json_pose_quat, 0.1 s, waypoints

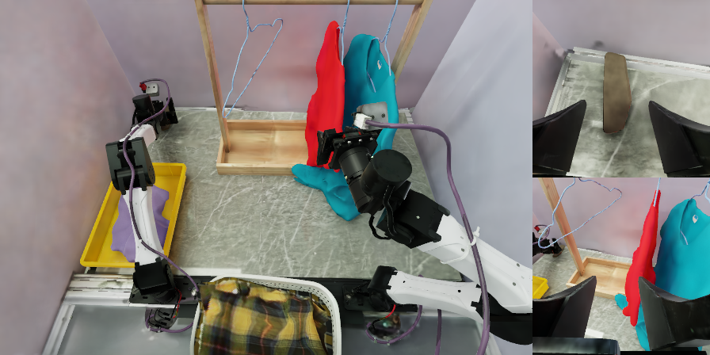R 245 -133 425, 97 23 7, 23 -97 0, 61. L 672 458 56, 91 13 -40, 15 -99 2, 85. Camera -185 -11 884, 56 4 -83, 3 -100 -2
{"right": {"position": [0.245, -0.133, 0.425], "rotation": [0.084, -0.679, -0.079, -0.725], "gripper": 0.061}, "left": {"position": [0.672, 0.458, 0.056], "rotation": [0.032, -0.833, -0.070, -0.547], "gripper": 0.085}}

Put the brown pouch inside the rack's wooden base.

{"right": {"rotation": [0.084, -0.678, -0.079, -0.726], "gripper": 0.062}, "left": {"position": [0.679, 0.462, 0.058], "rotation": [0.035, -0.833, -0.071, -0.547], "gripper": 0.086}}
